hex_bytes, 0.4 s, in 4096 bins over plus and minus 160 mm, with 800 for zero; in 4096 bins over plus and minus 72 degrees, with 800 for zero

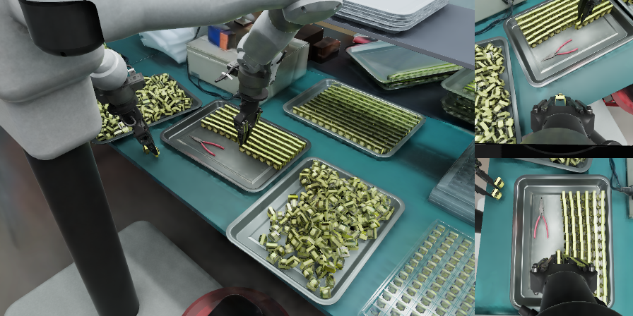R 16 727 917, -11 99 9, 63 0 78, 17. L -242 736 890, 29 95 12, 36 1 -93, 24. Camera 764, 0 65 76, 100 0 0

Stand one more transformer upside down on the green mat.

7DE80287A7FB8007F1E407E180185C7F67FD7FC935
